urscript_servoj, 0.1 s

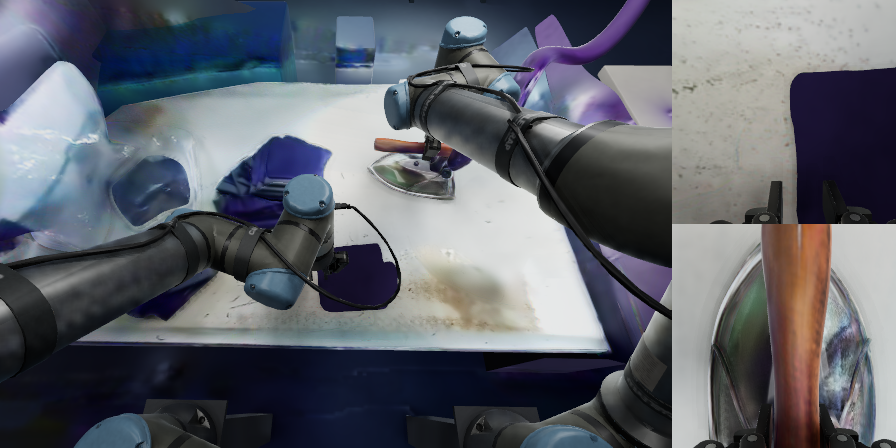R joints -71 -120 -88 -64 89 -63, 662 -219 93, 0 0 -100, 99 -13 0, 31. L joints -109 -95 -132 -45 90 -25, 337 54 41, -1 0 -100, 12 -99 0, 29. Camera 76 2 746, 49 2 -87, 2 -100 -1
servoj([-1.2451, -2.0938, -1.5292, -1.1181, 1.5604, -1.1079]) # right
rq_move(165) # right
servoj([-1.8943, -1.6587, -2.2990, -0.7883, 1.5718, -0.4371]) # left
rq_move(169) # left

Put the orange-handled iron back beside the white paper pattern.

rq_move(255) # right
servoj([-1.8950, -1.6598, -2.2968, -0.7869, 1.5707, -0.4386]) # left
rq_move(168) # left
